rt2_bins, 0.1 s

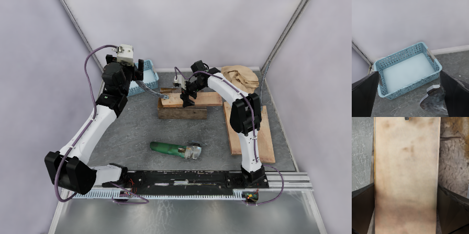R 421 -4 117, 0 71 -71, 100 0 0, 81. L 436 242 362, 100 1 -4, 0 -98 -21, 86. Camera -113 13 855, 49 3 -87, 1 -100 -3

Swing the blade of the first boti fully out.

0 128 128 128 128 128 128 137 128 135 122 121 130 129 0
